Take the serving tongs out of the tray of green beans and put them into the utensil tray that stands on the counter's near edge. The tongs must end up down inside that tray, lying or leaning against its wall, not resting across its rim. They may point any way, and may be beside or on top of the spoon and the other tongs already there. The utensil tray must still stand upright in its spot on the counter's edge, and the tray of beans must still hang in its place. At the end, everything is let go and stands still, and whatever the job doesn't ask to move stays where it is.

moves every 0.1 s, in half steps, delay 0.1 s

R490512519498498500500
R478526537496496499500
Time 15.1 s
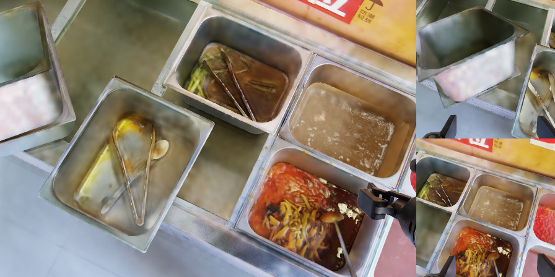C573 R577688285504587548600500490088 L397689305507588547599499487088

R460546569492492499500
R445564596488488500500
R433582621482484498500
R423594639478480499500
R416600652473478497500
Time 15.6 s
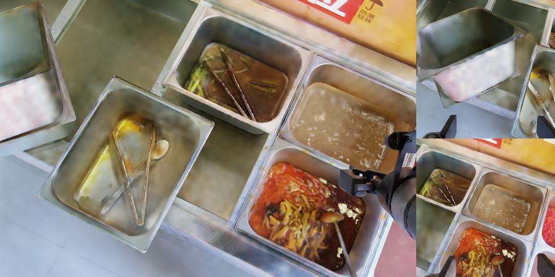C573 R571695296503590544600499495088 L397689305507588547599499487088

R411606658471476498500
R409608661469472498500
R409610663467472496500
R408612663467470496500
R408612663465470496500
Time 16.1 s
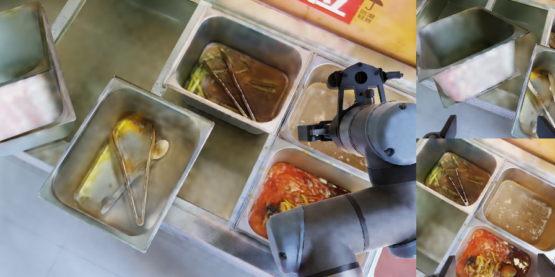C573 R558711319499595530600498508088 L397689305507588547599499487088

R409612663465468496494
R409612663465468496494
R409612663465468496491
R409612663466468498490
R409614661466470498491
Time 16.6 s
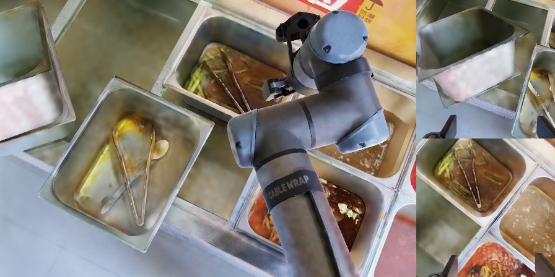C573 R544727344498599512597499525083 L397689305507588547599499487088

R409614661466470498494
R411618658468472498493
R411622656469474498494
R415634646471476498493
R418646635473476497494
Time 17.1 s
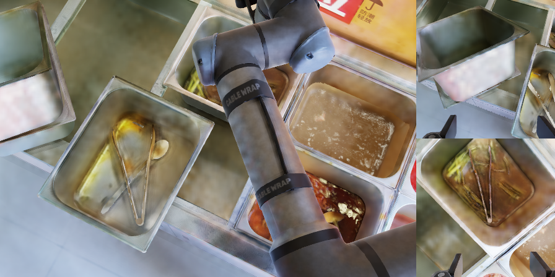C573 R531744368499600494592504539075 L397689305507588547599499487088

R428664616477480497492
R434678601482484498494
R447690575488490500494
R456698554494494499495
R469690530
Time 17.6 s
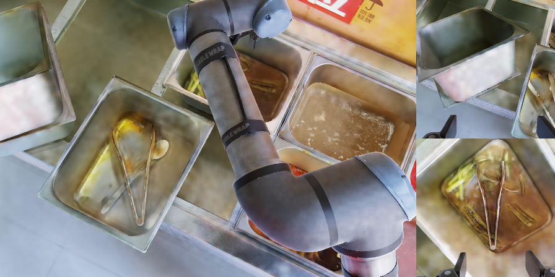C573 R520768385501599483588507547067 L397689305507588547599499487088

R478680515
R486656502
R493636493
R497596492
R499562494
